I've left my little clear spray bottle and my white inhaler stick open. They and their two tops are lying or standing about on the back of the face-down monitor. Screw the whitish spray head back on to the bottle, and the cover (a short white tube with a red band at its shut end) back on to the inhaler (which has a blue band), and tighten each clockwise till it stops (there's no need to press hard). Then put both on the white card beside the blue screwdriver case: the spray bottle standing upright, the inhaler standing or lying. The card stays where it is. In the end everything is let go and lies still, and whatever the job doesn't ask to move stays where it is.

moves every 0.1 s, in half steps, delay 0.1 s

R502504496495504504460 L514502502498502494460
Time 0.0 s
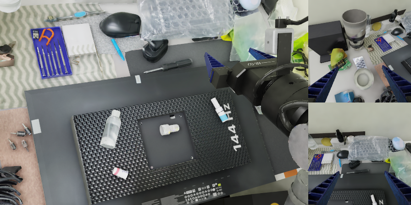C564 R591654337478559578597501526104e612649235 L459656297511559580599498487103e456629180

R502508493489510506460 L529506505494504489460
R504514489482516509460e517494525 L550510509489508480466
R504520486477520513476e526492530 L566510512487512474485
R508522484476522511489 L568510512486512476495
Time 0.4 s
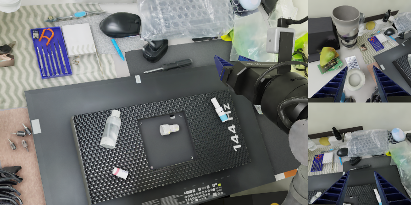C564 R592658334483567572598511514049e613649239 L469658299524562575597484482056e454630185

R505522483476522514500 L568512512486512476500
R506520485474522515500e513490533 L568512512487512474500
R508520484474524515500e526488533 L568512512487512474500
R509520485476522511500 L569514509484512477500
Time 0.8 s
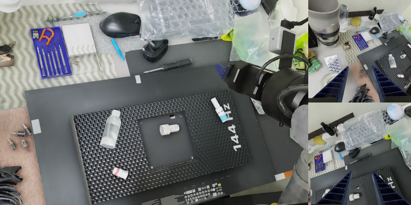C564 R593662331486577562597522495047e615647244 L482660301539563567592466478056e451631193

R505522483474520513500 L569514509484512480500
R503522485476522514500e580470531 L569514507482512484500
R510524484476522511500 L568514505482514486500
R501524482476520511500 L568514502483514491500
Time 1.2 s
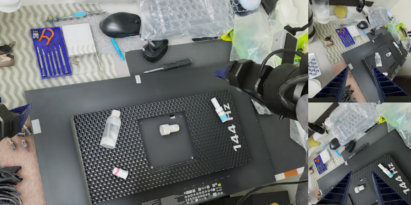C564 R594667326486587547591530472047e626642251 L498663302555564553583450475056e450634205

R497524480476520511500e543474519 L567518501479514493500
R494524479476520511500e534478517 L568518499479516499500
R491526479476520511500 L569518497478516502500
R485526478477520513500 L567520495479518506500
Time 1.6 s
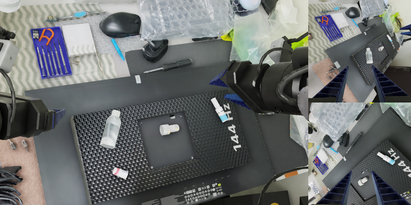C564 R593672322484592535583531454047e632638254 L511667301561569538579444475056e451635217

R481526476477520513500 L565520495481516508500
R480524478477518513500e508492507 L562520497482514509500
R477524477479518512500e508492507 L559522497482514512500
R478524479480518511500 L553522499485510517500
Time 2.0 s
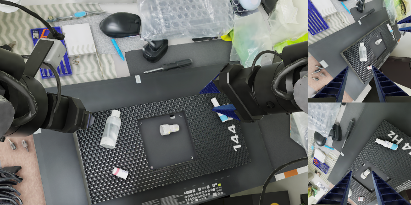C564 R589678317479596520570529435047e631638255 L525672300559579519580446475056e456635234

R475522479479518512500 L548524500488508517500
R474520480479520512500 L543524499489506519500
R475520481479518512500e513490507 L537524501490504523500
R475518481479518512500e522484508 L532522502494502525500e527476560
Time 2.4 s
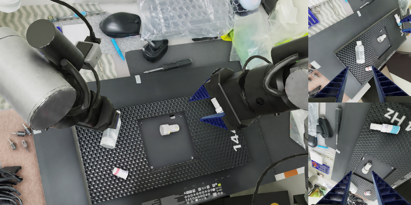C564 R583682312471595508558524422047e630639255 L534677300547588510587457476056e464634247

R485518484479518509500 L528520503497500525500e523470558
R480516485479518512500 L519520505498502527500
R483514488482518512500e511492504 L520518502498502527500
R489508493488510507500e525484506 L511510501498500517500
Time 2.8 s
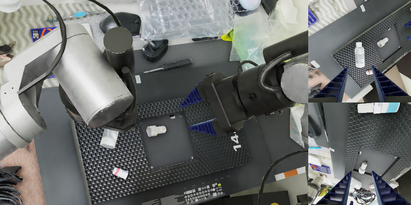C564 R579685309464593498545516412047e631637256 L539681301529595508594474477056e470629258

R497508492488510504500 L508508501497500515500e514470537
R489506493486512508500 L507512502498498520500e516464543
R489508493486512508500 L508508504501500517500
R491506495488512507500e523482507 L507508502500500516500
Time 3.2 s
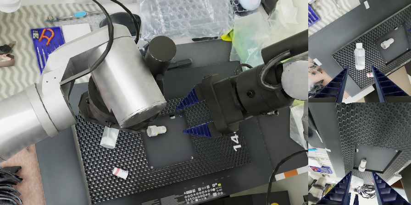C564 R578687307460591493538509408047e634636257 L541683301518598507596484478056e476625265

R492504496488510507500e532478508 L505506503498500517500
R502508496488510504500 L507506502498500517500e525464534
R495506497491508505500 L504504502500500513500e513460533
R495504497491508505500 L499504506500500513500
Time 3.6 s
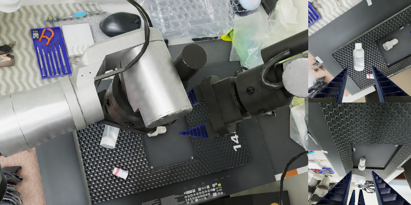C564 R577688306455589489531503405047e637633258 L542685301507600506597494478056e482621270

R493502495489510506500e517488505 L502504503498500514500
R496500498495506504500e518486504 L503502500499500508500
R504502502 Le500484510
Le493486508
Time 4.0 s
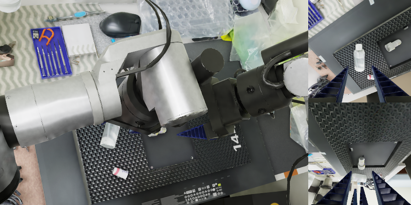C564 R576688306452587487527500404047e638632258 L543685301502600505598499479056e485618272

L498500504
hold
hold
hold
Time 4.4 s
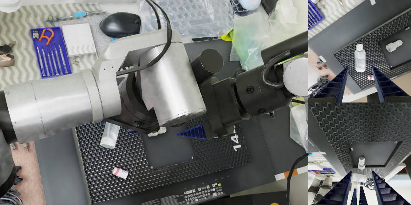C564 R576688306452587487527500404047e638633258 L542685301501600505598500479056e484617273

R486494496 L500506500
R471488492499502498500 L499512498
R461504490500504500500 L499526496
R460524488e492508493 L499538496e497496502
R469542486e492508493 L499540496e498494504
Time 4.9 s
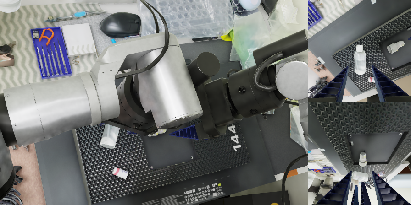C564 R569689305452587488524500403047e636634258 L543690300502600505598499479056e484618272

R483548491 L494536499
R489542493 L497528500
R492536493 L498522497
R495522497 L500514500
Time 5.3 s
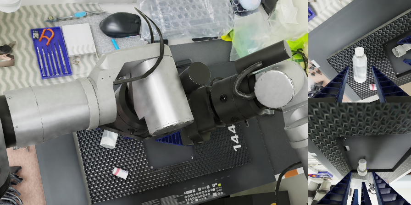C564 R566698304452587488525500403047e634635257 L542696301501600505598500479056e484618272

R498514497 L499510498
R499506498500502500460 L500504500500500500460
R498502497498502501460 L500502500500500500460
R498500497498500501468 L500502500500500500460
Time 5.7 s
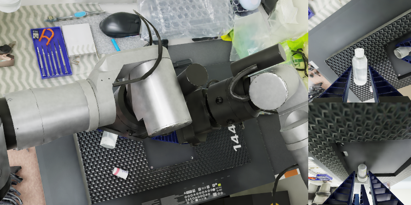C564 R566699303452587488524500403022e634636257 L542697300501600505598500479031e484618272

R497500500500500500479 L500502500500500500470
R497500500500500500479 L500500500500500500470
R497500500500500500479 L500500500500500500470
R499490498 L500496500
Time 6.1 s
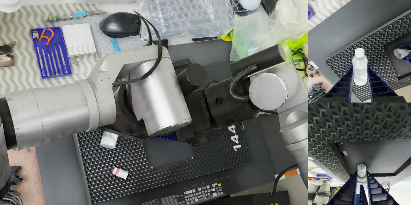C564 R566699303452587488524500403022e634636257 L542697300501600505598500479031e484618272

R500478500 L500492500
R501462504503498500490 L500480500
R499450506 L500470500e493476513
R494450515514494502490 L504468505503502498490e490474513
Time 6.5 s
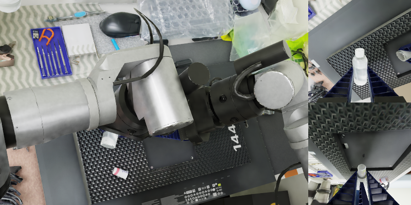C564 R566693303452587488524500403022e635635257 L542694300501600504598500479031e483617273

R490454523522488503490 L505470509508502497490
R488458527527484502490 L509478508512502493490
R488460533532484502490 L513484513515504490490
R488464533532484502490 L517490512516504488490
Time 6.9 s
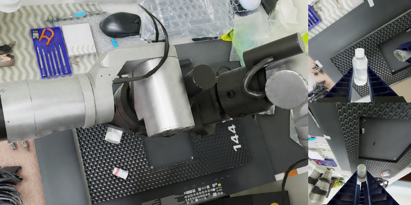C564 R563684309451587500534519408022e637633258 L544689302506599513597497477031e480615273

R490466529532482502490 L518492514519504485490
R488468527532482502490 L516496510519504485490
R490470526532484502490 L515496509517504486490
R490472523532484502490 L516496510517504486490
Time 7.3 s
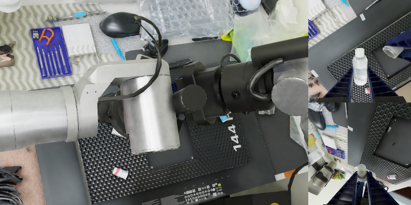C564 R560677315449585514545541421022e639632258 L548688306517595526596490473031e475616271

R492472522532482502490 L516496510519504485490
R492476519531482504490 L513496507519504485490
R493478521531484504490e504508482 L513496507517504486490
R494480518532484502490e502510480 L513496507517504486490
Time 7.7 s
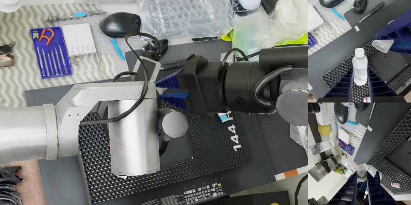C564 R559672319445579525553557437022e640632256 L550687309526589537594485469031e470619267

R491478515531484504490 L512496508519504485490
R494482512530484502490 L511498507517504486490
R496484514532484502490 L511498504516504485490
R496488511532484502490 L512496506518504484490
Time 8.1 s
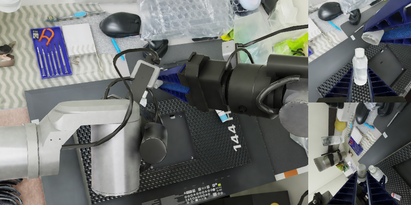C564 R556668323438569537558572463022e642633251 L554686312538578550591479463031e465623261

R499490508530484502490 L509498505517502486490
R501492507522488503490 L509498505517502486490
R501494504517492502490 L508498504517504486490
R501498502535472483490 L507500502517504486490
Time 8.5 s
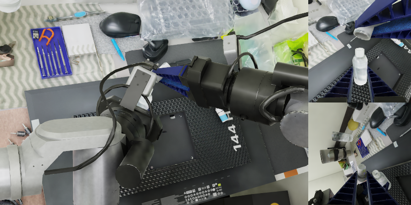C564 R556666325433561543560578483022e645633248 L556685313547565559587475457031e461627254

R502500499554452465490 L508500504517502486490e490532452
R499498498559446461490 L505502506517502486490e493532449
R498500497559446461490e514480514 L505498506516502485490
R499500498560446463490e514482512 L503500508516502485490
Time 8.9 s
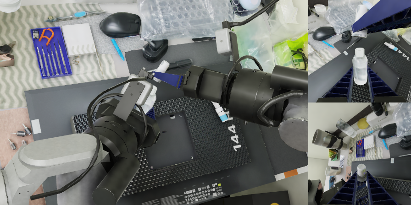C564 R556666325434561543575553540022e648629250 L558684315556551566583473451031e460633245

R499498498560446463490 L505500506519502485490
R499502498534470478490 L502502506517502486490
R496504495506492495490 L502502506517502486490
R500506497 L501500507514502489490
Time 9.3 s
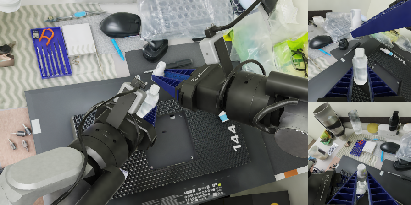C564 R556666324433560543568527568022e651626252 L560683316562534570578472444031e461639235

R502508496 L498504504510500490490
R502510496 L498498507511500491490
R502510496 L497504502505500493490
R502506499 L495502504503498495490
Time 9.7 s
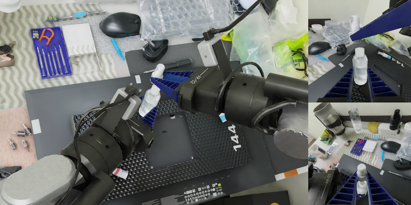C564 R556667324433560543568527568022e651626251 L560683316565526571576471441031e465643227

R500504497 L497500502
hold
L498498504
hold
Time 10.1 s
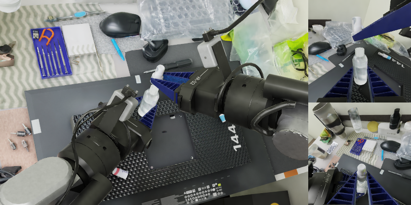C564 R556668323433561543568527568022e651626250 L560683317565524572576471441031e466644225

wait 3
R502504496502502503490
R503508490507502505490
R503514490
R501516492
R502518493
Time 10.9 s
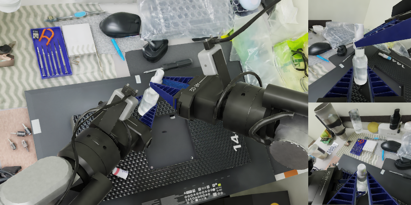C564 R556670322432558545568527568022e651628247 L560683317565524572576471441031e466644225

R502520493
R501514494497500500514
R500506497499500498510
R500502500500500500508
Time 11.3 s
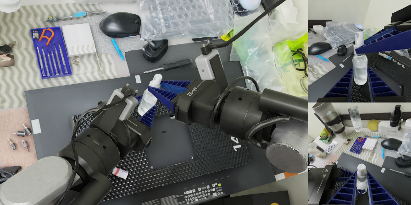C564 R557672321432558545568527568031e651628245 L560683317565524572576471442031e466644225

hold
hold
hold
R502502499488496489500 L495500504512506511490
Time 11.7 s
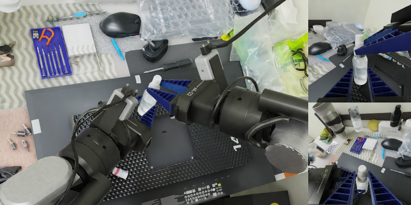C564 R556672321432558545568527568031e650627248 L560683317565524572576471442031e466644225

R503502498477492477500 L491502507522510521490
R501494504477490475500 L487506510525510526490
R501496504476488473500 L486504511525510526490
R501496504476490473500 L487502513525510526490
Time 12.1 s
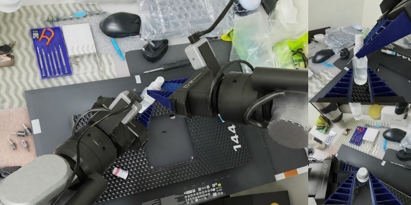C564 R557673319442576528568527568031e646623261 L558683318567522571574495433031e465644226

R499496506477490475500 L487502513525510526490
R500498503475490474500 L489500512525510526490
R501498504475490474500 L487500513525510526490
R501496504479492476500 L489498512523508523490
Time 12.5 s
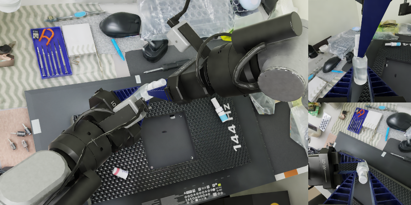C564 R557673319457590508568527568031e636617276 L556683321568521570567522429031e464643227

R501498504482494481500 L487498510518506519490
R501498504485494484500 L491498507515506516490
R502498503485494484500 L495498507515508516490
R501498502485494484500 L495498507515506516490
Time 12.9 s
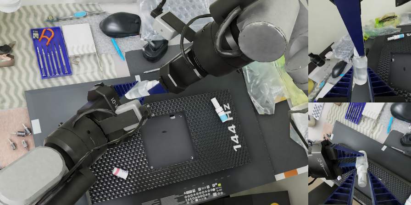C564 R558673319467594496569527568031e626613284 L555682322568521570561536430031e463642228

R501498502485494484500 L493498508516506518490
R501498502488496489500 L495500504510504513490
R500498503496500495469e492476512 L497502502504502505490
R501500502500500500469e505482506
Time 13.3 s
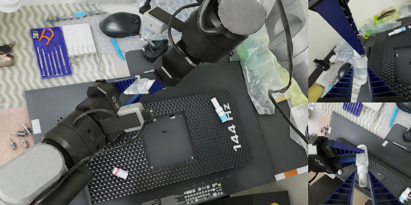C564 R558673319477596486569527567022e618609288 L554681324569521569554548431031e463642229

R501500502500500500478
R498498501500500500479
R498498501500500500479
hold
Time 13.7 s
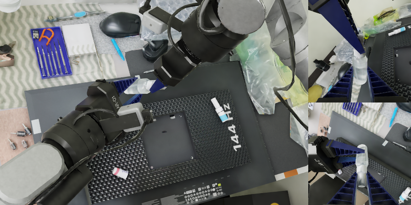C564 R558673319477596485569527567022e618607289 L554681324569521569554548431031e463642229

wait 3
R498500501492514503490
R497504500485530507490
R496508498481534508490
R496510498479534509490
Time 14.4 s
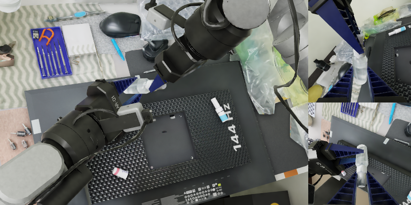C564 R558673319471594481578535553022e619608289 L553682324569521569554548431031e463642229

R496508498479534509490
R496506498481534508490e515500496 L504496499
R496504498481534508490e519500495 L504496499
R499504498481532508490 L504494499
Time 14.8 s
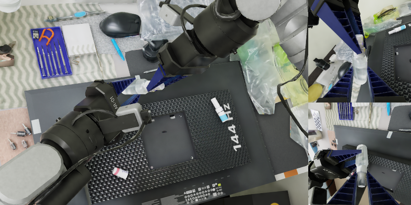C564 R557674319460588477585546526022e621609287 L553683324568522570554548431031e463642229

R499502498482534509490 L504494499
R497502500482534509490 L504494499
R497502500479534509490 L504494499
R500500500500500500490 L503494500
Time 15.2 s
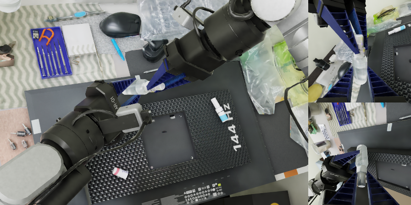C564 R556674318448582475585553497022e624611286 L553682324568522570554548431031e463642229

R500500500500500500490 L503496500
R497500500496508501490 L503496500
R499504498497506502490
hold
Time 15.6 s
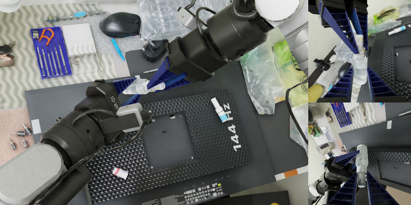C564 R557673319448582476585553497022e625611285 L553682324569522569554548431031e463642229

hold
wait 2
L503498500500500500525
L503498500500500500525
L500500500500500500520
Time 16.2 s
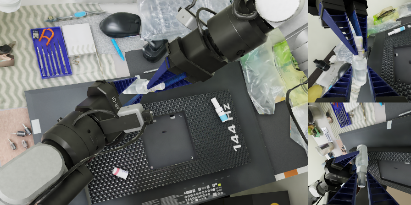C564 R556673319448582476585553497022e625612285 L554681324569521569554549431043e463642229

L491508502
L491508502
L494504502
L496504501
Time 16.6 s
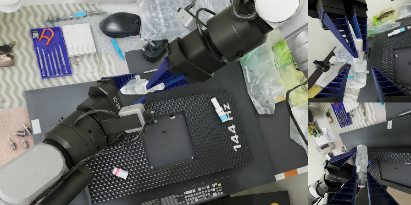C564 R556674319448582476585553497022e625612285 L554681324569521569554548431054e462642229

R508498507 L493500495
R514496514 L490498490
R505498526497510500490 L482494481
R494498531493520501490 L475490474
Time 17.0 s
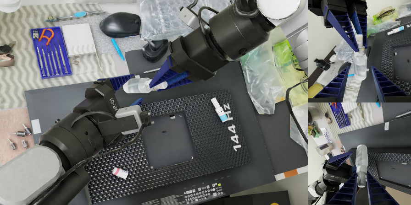C564 R558674320448582476585553496022e624611285 L552681322569522569554548431054e461641228

R480502533490530500490 L477492467496500501500
R473504537489536499490 L483494465491500502500
R472504535490536500490 L493496459484502505486
R472504535490538500490 L498500456478502507486
